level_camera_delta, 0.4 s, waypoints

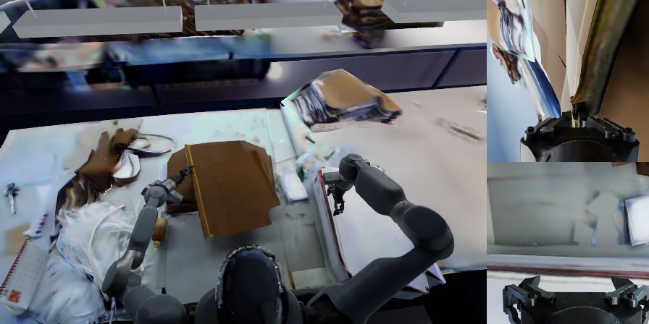R 428 1062 598, 1 100 -1, -5 1 100, 103. L -252 1105 847, 39 36 85, -47 87 -15, 10. Camera 1252, 2 78 63, 100 -2 0

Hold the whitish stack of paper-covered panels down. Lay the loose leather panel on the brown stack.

R500500500 L467524550501499495490
